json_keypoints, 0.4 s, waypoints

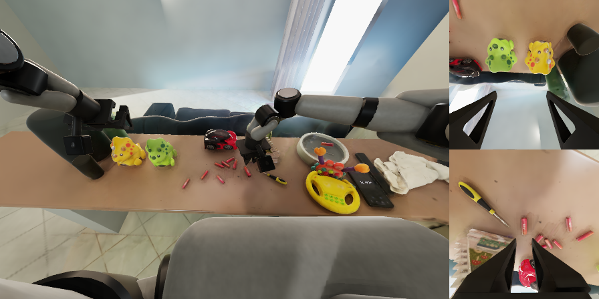R 398 -36 75, 0 -1 -100, -28 96 -1, 27. L 408 387 228, 46 2 -89, -3 100 1, 90. Base. Camera 64 61 491, 69 -1 -73, 0 -100 0
{"right": {"points": [397.6, -34.8, 194.8, 404.4, -58.4, 75.0, 391.3, -12.8, 74.6]}, "left": {"points": [353.0, 384.7, 334.5, 406.1, 441.7, 228.0, 409.2, 332.0, 227.4]}, "base": [0.0, 0.0, 0.000]}

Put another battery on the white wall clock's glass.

{"right": {"points": [401.7, -32.4, 134.3, 409.9, -55.5, 14.3, 393.8, -9.1, 14.3]}, "left": {"points": [352.9, 384.6, 334.3, 406.1, 441.7, 227.8, 409.2, 331.7, 227.2]}}
